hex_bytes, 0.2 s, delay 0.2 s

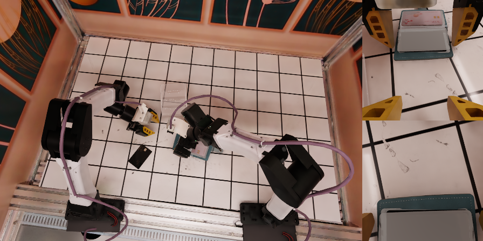R 8 845 253, -47 87 14, 32 1 95, 98. L -96 817 287, 82 49 -28, -32 1 -95, 40. Camera 868, 1 93 36, 100 -1 0

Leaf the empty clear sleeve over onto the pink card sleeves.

8027F97FA800800800011800800800800800800998
